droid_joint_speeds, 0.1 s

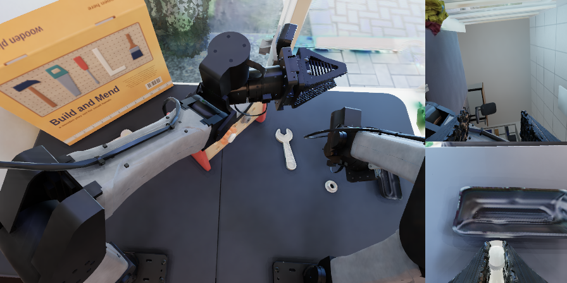R joints -10 107 51 -26 54 80, 276 -418 30, -7 -81 -58, -100 8 1, 12. L joints -36 106 74 40 47 -88, 346 -175 325, 11 -99 9, -14 8 99, 42. Camera 97 5 614, 39 5 -92, 5 -100 -3

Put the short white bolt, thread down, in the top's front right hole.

[0.04, -0.07, 0.06, -0.21, 0.01, 0.10, 1.00, 0.00, 0.00, 0.00, 0.00, 0.00, 0.00, 0.55]
